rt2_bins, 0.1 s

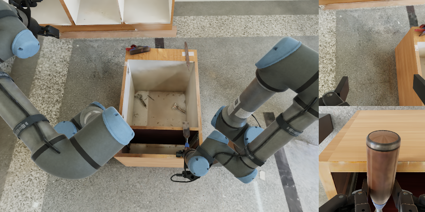R -24 -150 19, 34 -1 -94, 0 100 0, 35. L 377 495 423, 47 -1 -88, 1 -100 2, 88. Camera -214 10 1065, 40 0 -92, 2 -100 1

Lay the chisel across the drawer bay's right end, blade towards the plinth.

0 128 128 128 128 128 128 240 128 128 128 128 128 128 0
